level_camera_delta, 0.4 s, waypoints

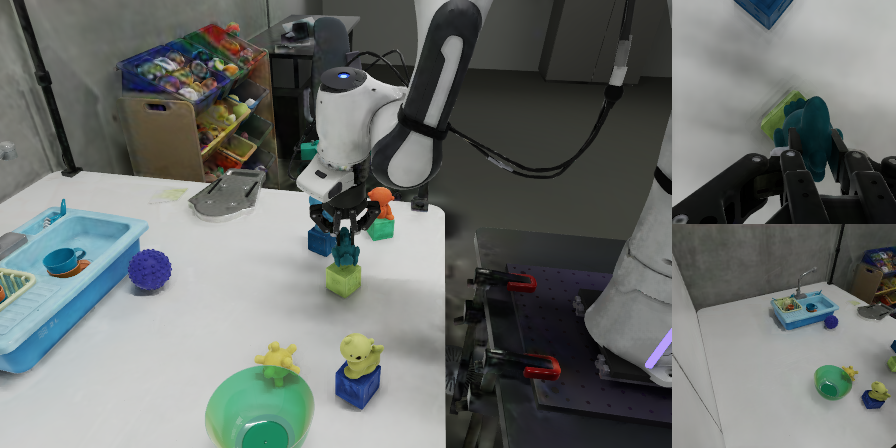R 18 519 753, 2 97 22, 100 -4 6, 24. Camera 646, 0 54 84, 100 0 0

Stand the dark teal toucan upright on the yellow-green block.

R497503498499501500476
